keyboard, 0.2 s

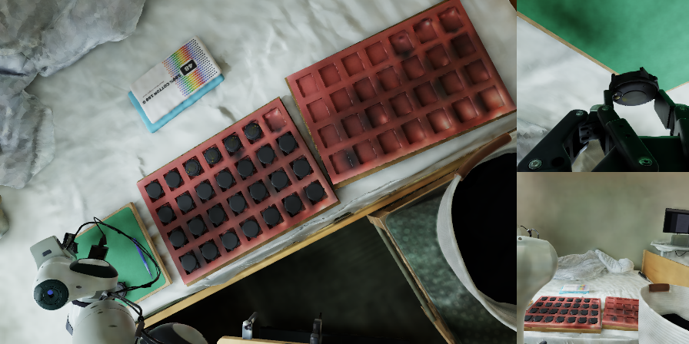R -795 1058 -121, -53 83 18, -32 1 -95, 45. Camera 1137, -20 98 9, 98 20 0

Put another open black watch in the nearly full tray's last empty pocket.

> d47 w29 e4 x41
